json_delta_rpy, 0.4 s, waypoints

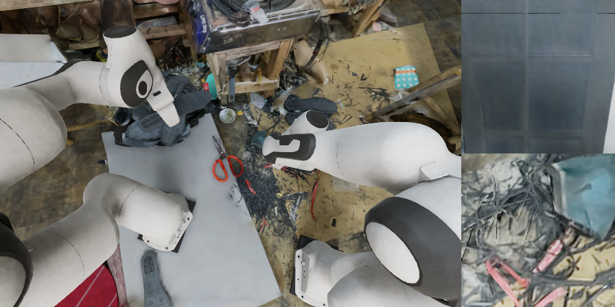R 369 -57 125, -6 12 -99, 97 -21 -9, 77. L 303 385 319, -13 -10 -99, -58 -80 15, 61. Camera 41 66 922, 30 10 -95, 30 -95 0

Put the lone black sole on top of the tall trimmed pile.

{"right": {"position": {"x": 90.0, "y": -22.2, "z": -4.1}, "rotation": {"roll": 2.8, "pitch": 0.5, "yaw": 10.5}, "grip": 1.00}, "left": {"position": {"x": -1.0, "y": 95.1, "z": 0.7}, "rotation": {"roll": -1.2, "pitch": 0.4, "yaw": -11.0}, "grip": 0.68}}
